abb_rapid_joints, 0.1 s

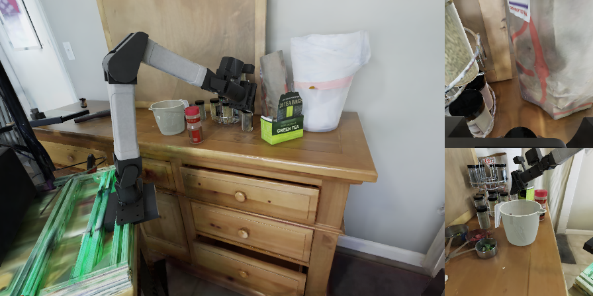R joints 15 101 70 3 -18 -8, 472 171 83, 73 51 -45, 56 -83 -2, 41. Camera 119 -593 355, 26 85 -46, 94 -33 -8
MoveAbsJ [14.6,100.7,70.0,2.7,-18.0,-8.2], vmax, fine, tool0;
g_MoveTo 40.9;

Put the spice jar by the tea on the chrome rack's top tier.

MoveAbsJ [18.4,86.4,69.3,-12.6,-13.6,-5.9], vmax, fine, tool0;
g_MoveTo 22.1;
